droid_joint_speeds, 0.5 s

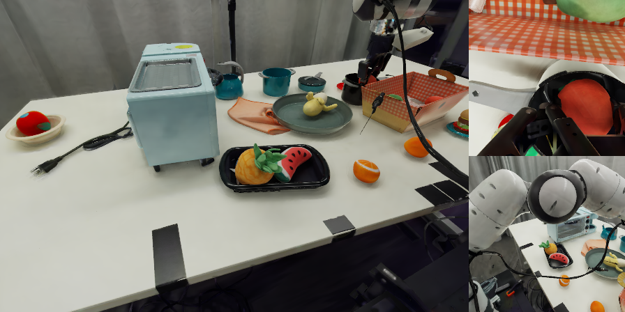R joints -15 53 -18 -71 16 127 -42, 683 -359 72, 5 -6 -100, -14 99 -7, 46. Camera 147 387 388, 73 -30 -62, -41 -91 -3

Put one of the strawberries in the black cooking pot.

[0.00, 0.00, 0.00, -0.01, 0.00, 0.02, -0.01, 0.94]
